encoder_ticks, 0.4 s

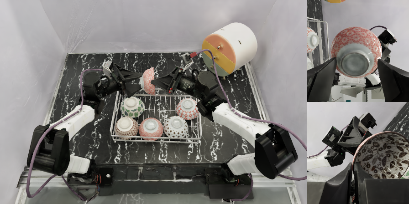R joints 33 77 50 35 -29 53, 293 13 325, 47 88 11, 62 -24 -75, 4. L joints -14 78 42 34 44 -91, 328 81 279, 54 -84 -1, 3 0 100, 71. Camera -194 8 960, 52 2 -85, 0 -100 -2
2419,2929,2614,2444,1720,2656,4,1892,2939,2527,2440,2553,1018,71

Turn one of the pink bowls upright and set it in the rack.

2424,2922,2626,2412,1735,2635,0,1955,2913,2547,2341,2614,1087,71
